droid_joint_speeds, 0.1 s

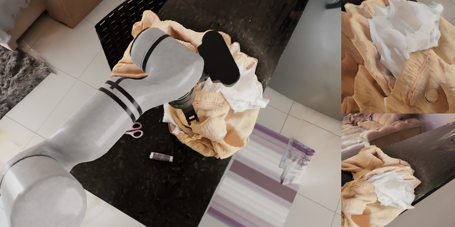R joints -39 58 2 -124 -50 -90 186, 233 -323 216, 76 21 -61, 27 -96 0, 62. L joints 57 76 -8 47 44 75 -151, 412 -45 90, 20 -19 -96, -96 -21 -16, 1. Camera 125 47 738, 40 -7 -91, -17 -98 0

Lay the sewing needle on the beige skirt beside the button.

[0.00, 0.00, 0.00, 0.00, 0.00, 0.00, 0.00, 0.00, -0.05, 0.25, 0.14, -0.25, 0.00, -0.11, -0.51, 1.00]
